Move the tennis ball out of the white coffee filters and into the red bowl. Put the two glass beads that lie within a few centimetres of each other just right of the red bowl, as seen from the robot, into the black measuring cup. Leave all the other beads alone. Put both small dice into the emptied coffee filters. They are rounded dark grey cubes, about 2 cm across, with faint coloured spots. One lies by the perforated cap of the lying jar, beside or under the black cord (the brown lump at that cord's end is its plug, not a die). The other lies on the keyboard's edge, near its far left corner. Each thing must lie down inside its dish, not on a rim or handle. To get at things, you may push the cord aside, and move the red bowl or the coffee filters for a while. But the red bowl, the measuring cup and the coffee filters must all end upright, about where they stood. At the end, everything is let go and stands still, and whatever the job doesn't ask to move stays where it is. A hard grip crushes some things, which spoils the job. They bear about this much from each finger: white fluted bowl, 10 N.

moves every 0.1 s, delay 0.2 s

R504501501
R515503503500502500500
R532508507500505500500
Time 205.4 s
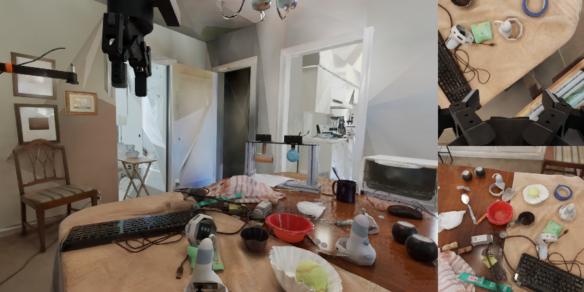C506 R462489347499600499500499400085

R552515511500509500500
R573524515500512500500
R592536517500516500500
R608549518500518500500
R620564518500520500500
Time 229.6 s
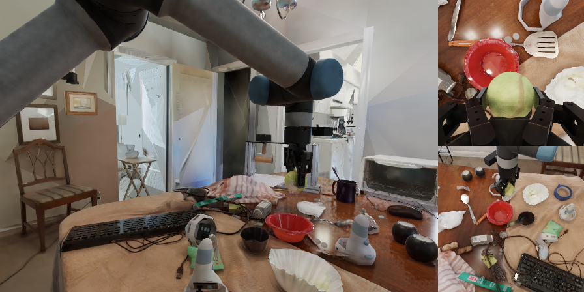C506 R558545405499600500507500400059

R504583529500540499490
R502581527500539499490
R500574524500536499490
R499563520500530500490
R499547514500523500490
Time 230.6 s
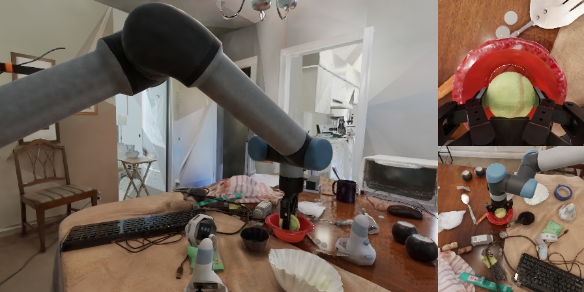C506 R559581417499600500447500415059

hold
hold
hold
hold
hold
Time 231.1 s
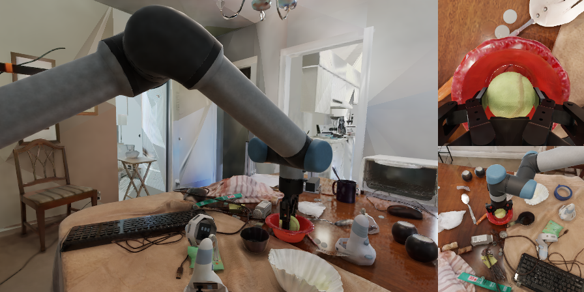C506 R559583418499600500445500416059

R500499500500499500514
R499499500500499500510
R499499500500499500510
R499499500500500500510
R499488500500500500510
R500478500
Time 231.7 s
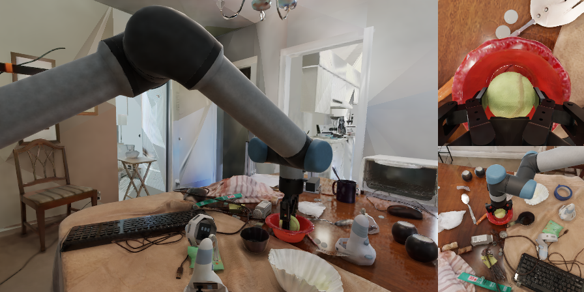C506 R559583418499600500446500416064

R506462495
R513449491
R529442481
R543438471
R552439465
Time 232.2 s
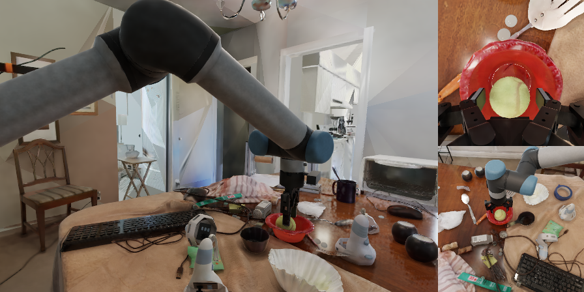C506 R560576417499600500446500416069

R556442462
R554447464
R550453466
R536467474
R524480482
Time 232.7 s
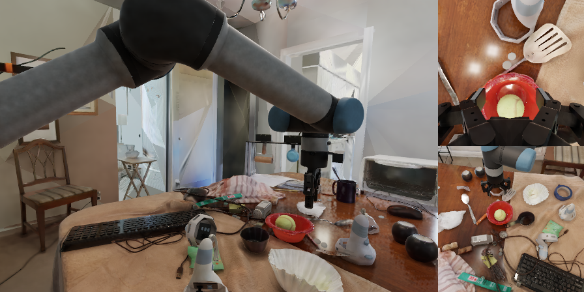C506 R575559409499600500446500416069

R513489488
R507496493
R504499495
R502500496
R501501497
